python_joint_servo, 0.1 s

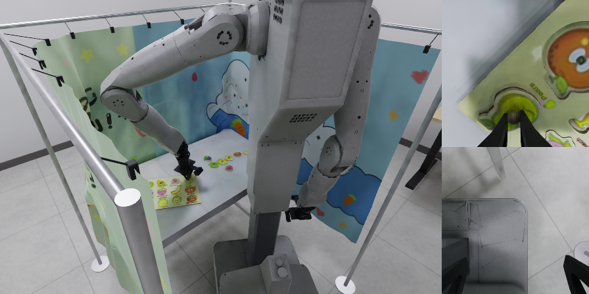R joints 22 0 0 39 0 6 0, 85 -210 -210, 39 0 -92, 0 -100 0, 89. L joints 12 65 -78 -90 -40 3 26, 230 370 27, 7 -12 -99, -76 63 -14, 12. Torso joints -52. Base. Head 17 69. Camera -868 326 968, 82 -10 -56, -12 -99 0
right.servo_j([0.385, 0.005, 0.007, 0.679, -0.006, 0.103, -0.006])
right.gripper.move(0.089)
left.servo_j([0.206, 1.130, -1.368, -1.578, -0.698, 0.051, 0.457])
left.gripper.move(0.012)
torso.move(-0.052)
base.move(0.000, 0.000, 0.000)
head.move(0.303, 1.203)

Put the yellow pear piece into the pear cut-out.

left.servo_j([0.204, 1.121, -1.368, -1.566, -0.694, 0.052, 0.461])
left.gripper.move(0.009)
head.move(0.303, 1.205)
